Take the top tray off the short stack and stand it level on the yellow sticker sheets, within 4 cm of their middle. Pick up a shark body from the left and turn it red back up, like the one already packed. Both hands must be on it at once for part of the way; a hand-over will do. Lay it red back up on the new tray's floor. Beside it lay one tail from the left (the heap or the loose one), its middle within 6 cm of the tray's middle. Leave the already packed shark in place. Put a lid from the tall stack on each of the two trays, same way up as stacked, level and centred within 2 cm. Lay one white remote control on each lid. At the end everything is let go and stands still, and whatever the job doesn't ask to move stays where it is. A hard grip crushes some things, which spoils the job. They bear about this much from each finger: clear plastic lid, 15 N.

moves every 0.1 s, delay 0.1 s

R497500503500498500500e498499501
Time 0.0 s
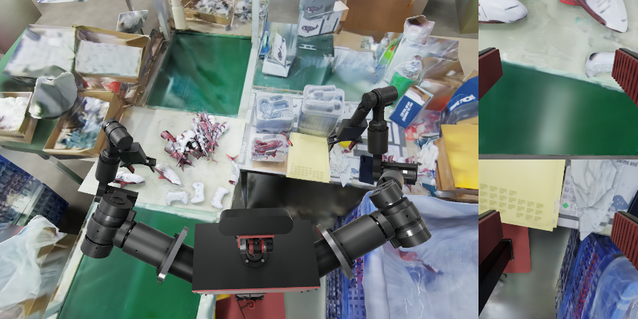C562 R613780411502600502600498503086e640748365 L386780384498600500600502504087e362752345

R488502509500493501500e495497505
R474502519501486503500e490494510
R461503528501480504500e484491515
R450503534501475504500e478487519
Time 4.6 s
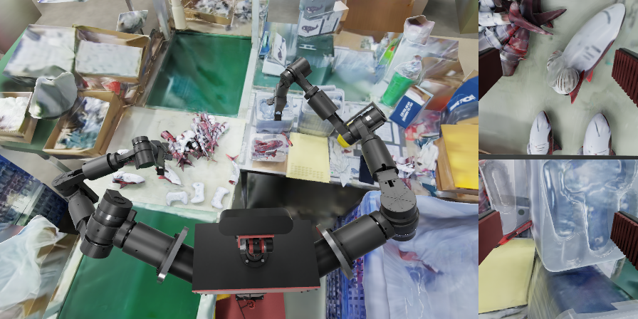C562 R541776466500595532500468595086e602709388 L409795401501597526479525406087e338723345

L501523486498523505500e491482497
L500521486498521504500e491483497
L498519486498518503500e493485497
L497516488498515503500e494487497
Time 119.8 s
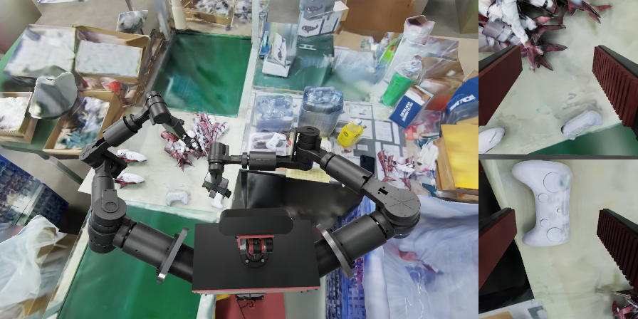C562 R467809368491599512408487538064e555713364 L429774419508599511584499445060e361716370

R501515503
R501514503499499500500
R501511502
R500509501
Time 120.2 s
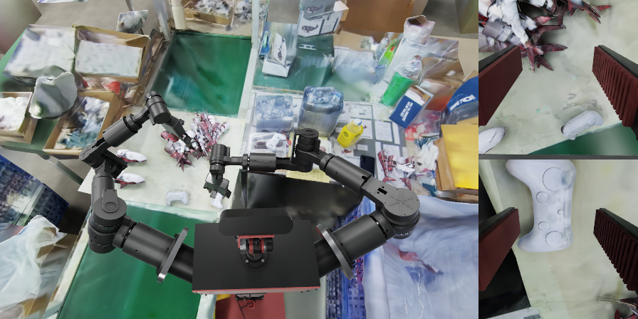C562 R468815369491599511408487537063e555715364 L429774419508599511584499445060e361716370

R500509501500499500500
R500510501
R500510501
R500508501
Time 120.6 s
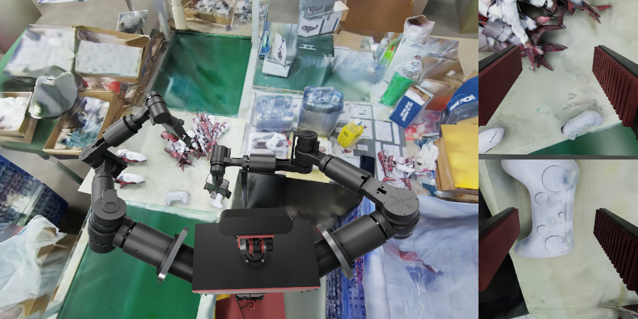C562 R467818369491599511407487536063e555717363 L429774419508599511584499445060e361716370

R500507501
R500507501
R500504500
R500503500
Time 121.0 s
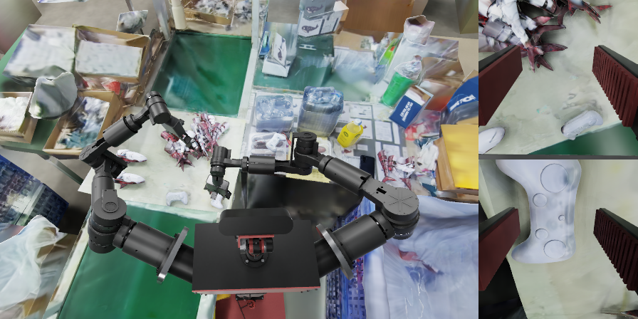C562 R467821370491599511408487536063e555718362 L429774419508599511584499445060e361716370

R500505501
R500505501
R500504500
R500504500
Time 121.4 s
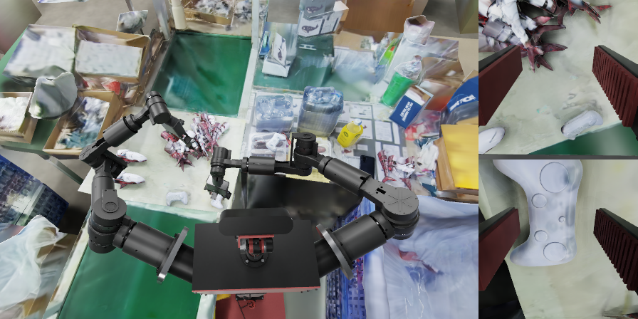C562 R467822370491599511408487536063e555718362 L429774419508599511584499445060e361716370

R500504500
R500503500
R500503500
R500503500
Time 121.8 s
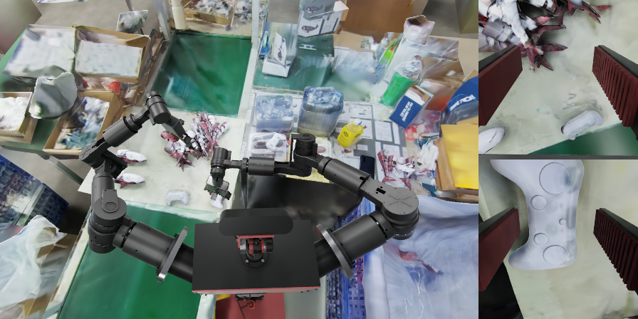C562 R467824370491599511408487536063e554719361 L429774419508599511584499445060e361716370

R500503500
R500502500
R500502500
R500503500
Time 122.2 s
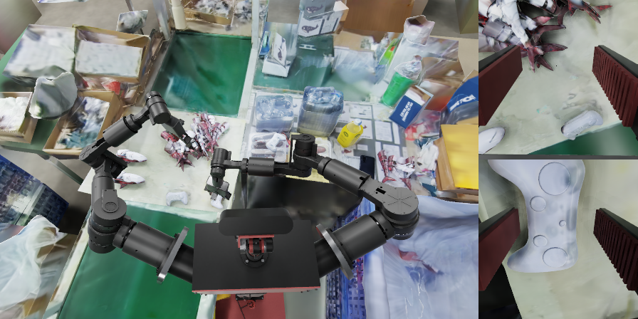C562 R467825370491599511408487536063e554719361 L429774419508599511584499445060e361716370

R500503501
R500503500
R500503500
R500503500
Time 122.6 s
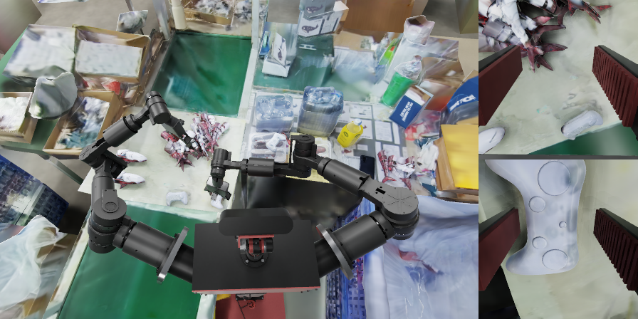C562 R467826370491599511408487536063e554720360 L429774419508599511584499445060e361716370

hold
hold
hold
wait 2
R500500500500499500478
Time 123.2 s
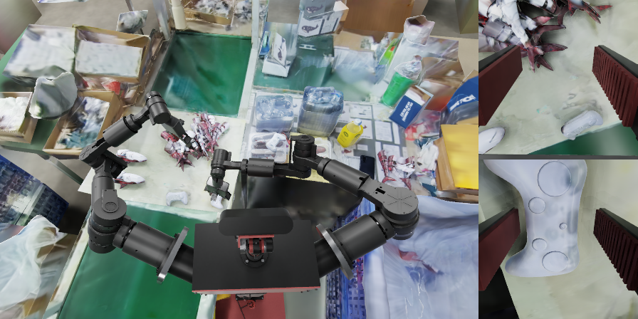C562 R467826370491599511408487536063e554720360 L429774419508599511584499445060e361716370

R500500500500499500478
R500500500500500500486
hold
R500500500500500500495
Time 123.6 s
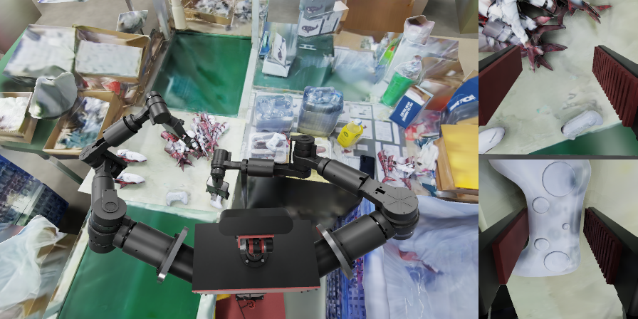C562 R467826370491599511407487535047e554719361 L429774419508599511584499445060e361716370

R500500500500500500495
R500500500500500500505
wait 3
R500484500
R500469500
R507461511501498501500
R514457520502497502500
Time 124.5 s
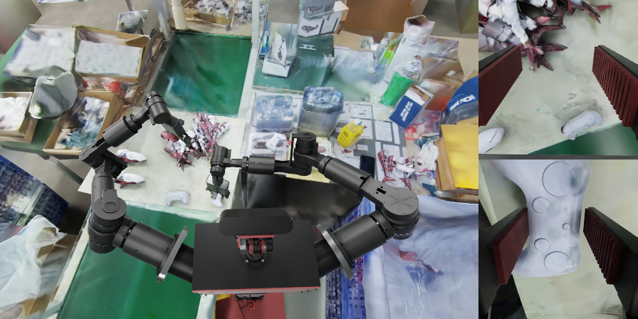C562 R468817371491599511407487534047e557716365 L429774419508599511584499445060e361716370

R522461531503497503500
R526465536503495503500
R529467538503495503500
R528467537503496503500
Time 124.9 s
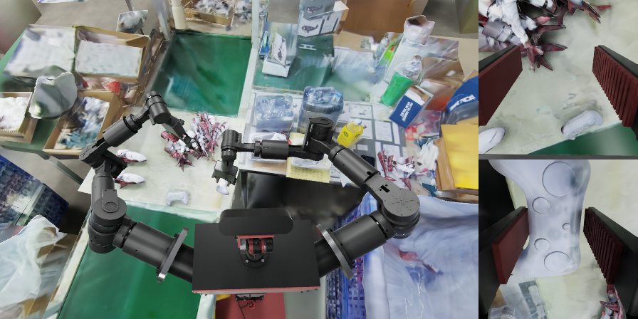C562 R478802384486598514406482528047e570710376 L429774419508599511584499445060e361716370

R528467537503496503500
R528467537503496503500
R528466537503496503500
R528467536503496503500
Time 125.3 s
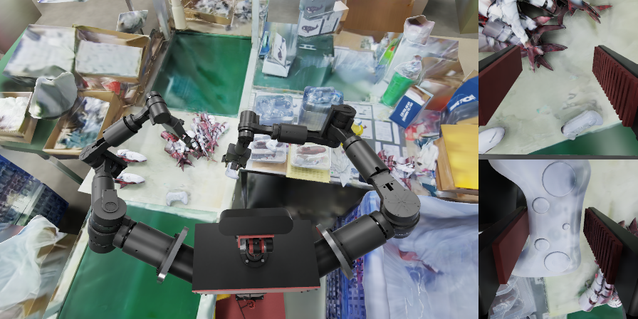C562 R489789399481597517405478520047e586703385 L429774419508599511584499445060e361716370

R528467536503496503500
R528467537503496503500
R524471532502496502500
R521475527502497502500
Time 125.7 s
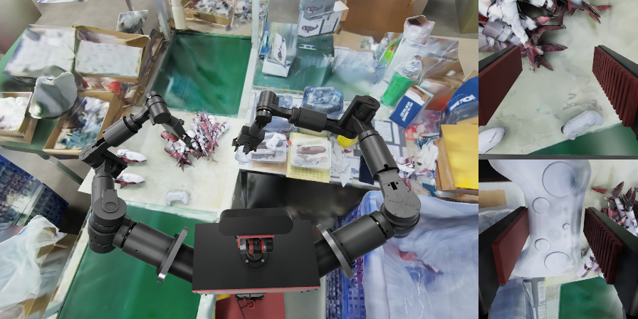C562 R499776414476595519404474511047e599698389 L429774419508599511584499445060e361716370

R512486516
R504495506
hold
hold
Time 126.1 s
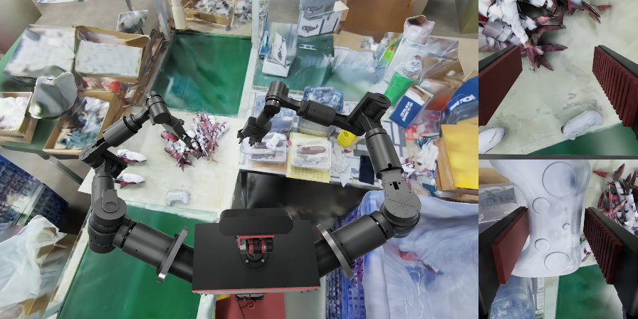C562 R502773418475595519404473510047e606695390 L429774419508599511584499445060e361716370

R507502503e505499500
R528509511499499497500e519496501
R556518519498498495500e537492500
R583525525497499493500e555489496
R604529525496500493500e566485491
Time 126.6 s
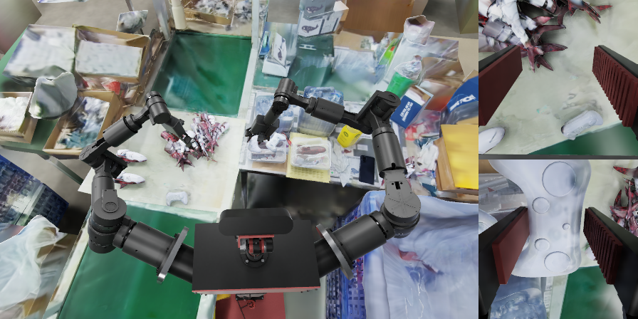C562 R521778425480597516403478507047e618692389 L429774419508599511584499445060e361716370

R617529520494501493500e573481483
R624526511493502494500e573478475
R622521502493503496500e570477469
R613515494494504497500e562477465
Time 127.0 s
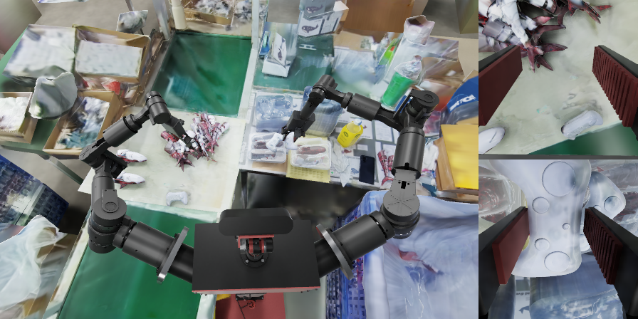C562 R569789431487599508401487507047e645684382 L429774419508599511584499445060e361716370

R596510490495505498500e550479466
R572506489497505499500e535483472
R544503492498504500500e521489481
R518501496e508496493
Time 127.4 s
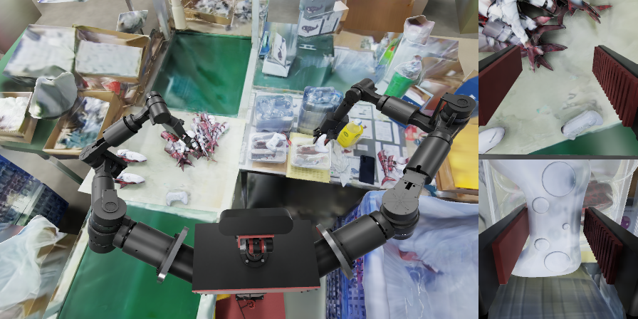C562 R599792428490599503401489513047e662678372 L429774419508599511584499445060e361716370

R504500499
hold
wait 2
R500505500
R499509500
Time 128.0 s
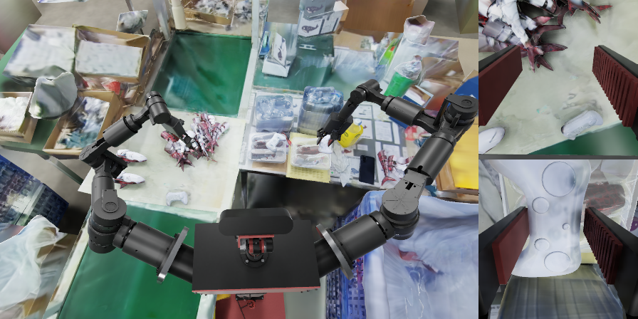C562 R600793427489599503401489513047e663677370 L429774419508599511584499445060e361716370

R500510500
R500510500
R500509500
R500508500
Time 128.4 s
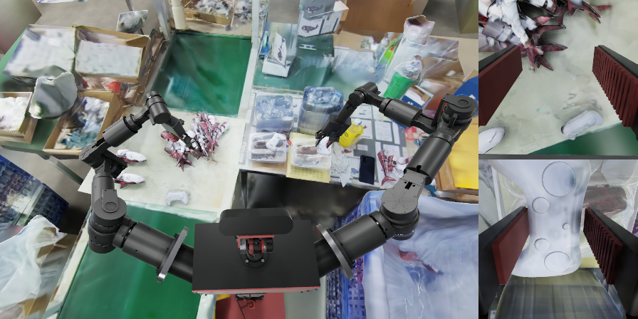C562 R599796427489599503401489513047e663679371 L429774419508599511584499445060e361716370

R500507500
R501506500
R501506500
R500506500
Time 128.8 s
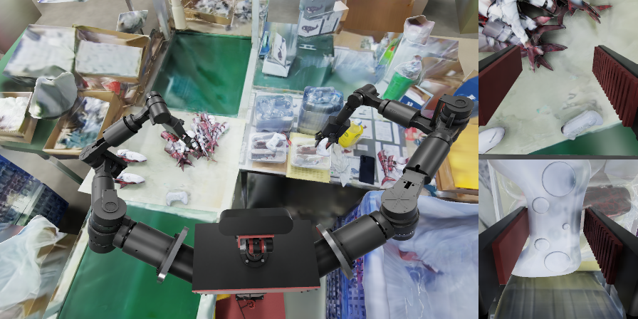C562 R599799427489599503401489513047e662680372 L429774419508599511584499445060e361716370

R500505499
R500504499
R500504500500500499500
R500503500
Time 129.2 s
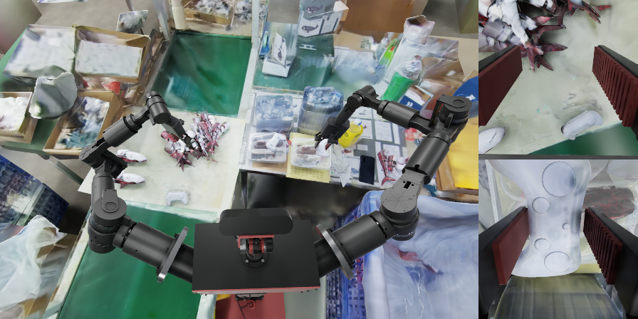C562 R599801427489599503401489512047e662680372 L429774419508599511584499445060e361716370

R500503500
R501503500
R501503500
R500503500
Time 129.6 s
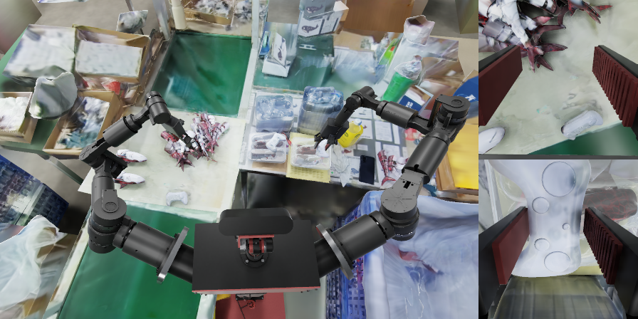C562 R599802427490599503401489512047e661681372 L429774419508599511584499445060e361716370

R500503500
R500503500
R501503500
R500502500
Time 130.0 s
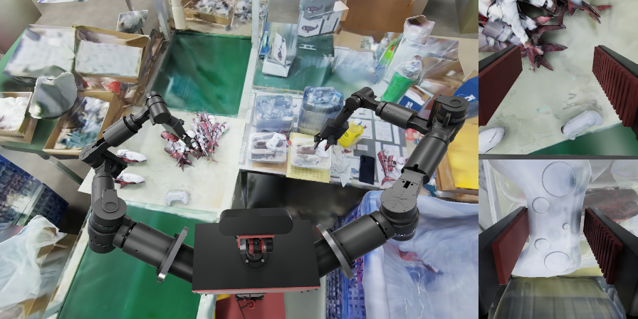C562 R599803427490599503401489512047e661681373 L429774419508599511584499445060e361716370

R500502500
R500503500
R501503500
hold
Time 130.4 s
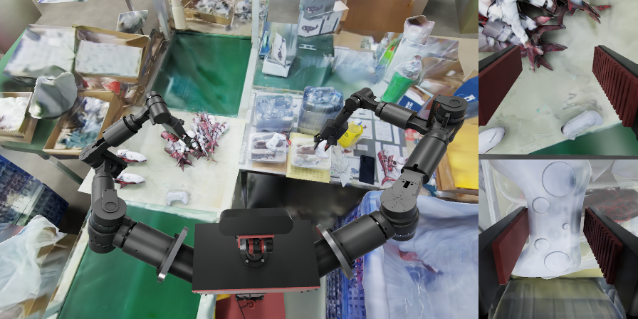C562 R599804427490599503401489513047e661682373 L429774419508599511584499445060e361716370

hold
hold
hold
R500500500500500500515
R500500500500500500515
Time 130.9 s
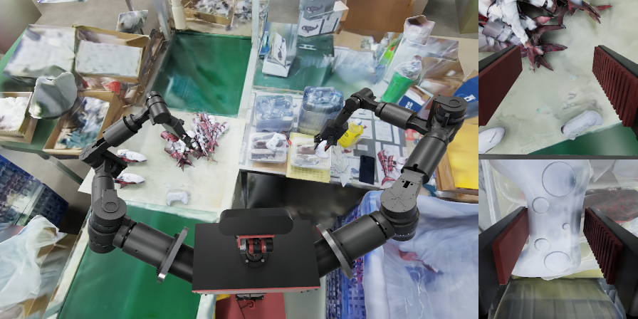C562 R599804427490599503401489513049e661682373 L429774419508599511584499445060e361716370

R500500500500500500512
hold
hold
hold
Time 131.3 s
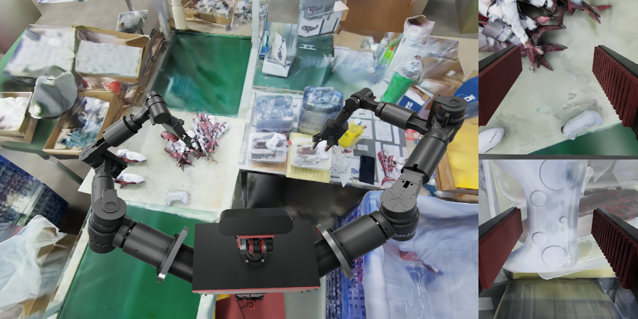C562 R599804427490599503401489513060e662681372 L429774419508599511584499445060e361716370

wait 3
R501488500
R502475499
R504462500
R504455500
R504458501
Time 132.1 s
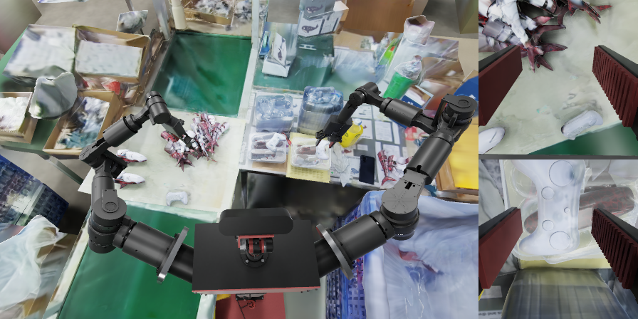C562 R602791427491600502401490513060e663677370 L429774419508599511584499445060e361716370

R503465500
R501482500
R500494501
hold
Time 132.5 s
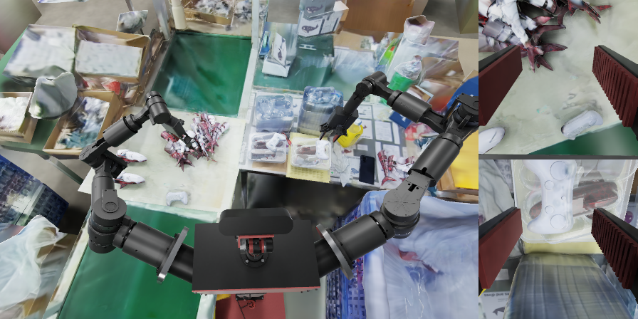C562 R602782427490599503401490513060e665673368 L429774419508599511584499445060e361716370

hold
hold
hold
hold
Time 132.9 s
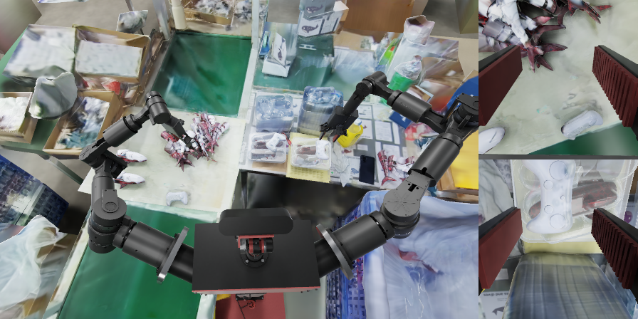C562 R602782427490599503401490513060e665673368 L429774419508599511584499445060e361716370

hold
hold
hold
hold
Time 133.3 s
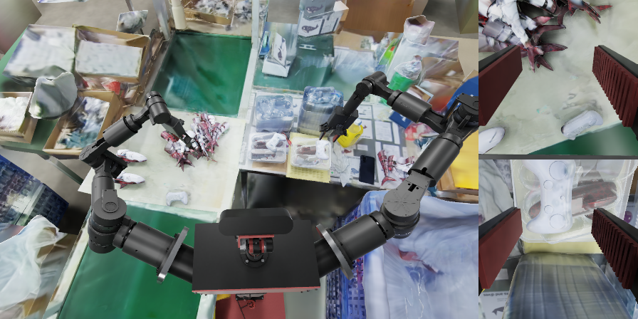C562 R602782427490599503401490513060e665673368 L429774419508599511584499445060e361716370

hold
hold
hold
hold
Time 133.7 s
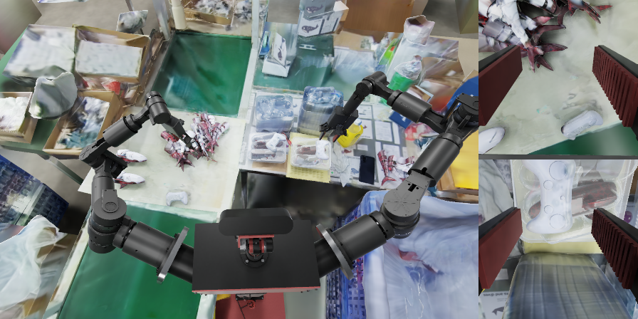C562 R602782427490599503401490513060e665673368 L429774419508599511584499445060e361716370

done
